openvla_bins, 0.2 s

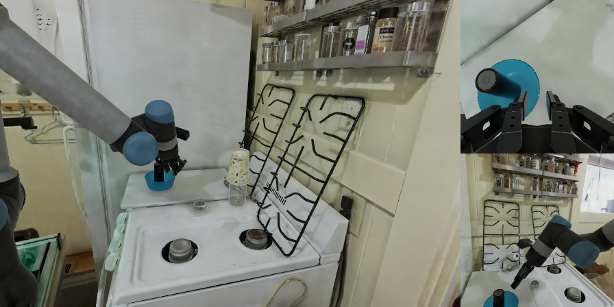R -222 62 902, -7 64 77, 93 33 -18, 26. Camera 478, 5 -95 -31

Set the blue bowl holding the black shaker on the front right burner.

128 133 133 128 128 128 77
